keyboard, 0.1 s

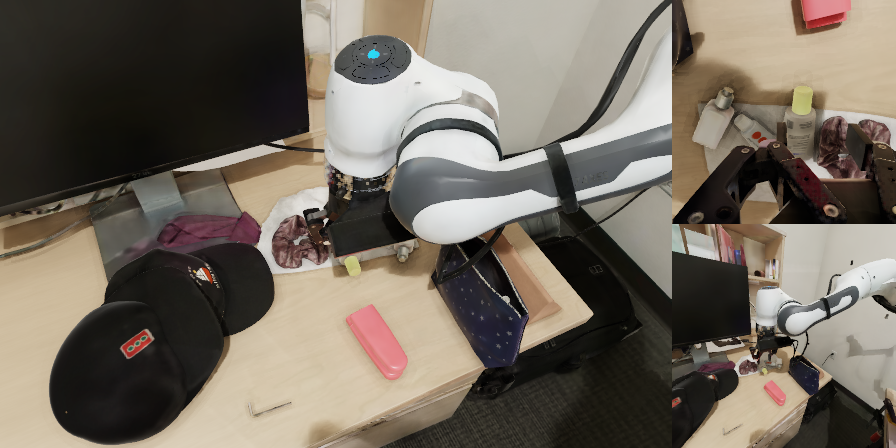R 22 594 423, -3 99 11, -96 0 -28, 55. Camera 686, 0 79 61, 100 0 0

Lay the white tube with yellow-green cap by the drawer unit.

> x1
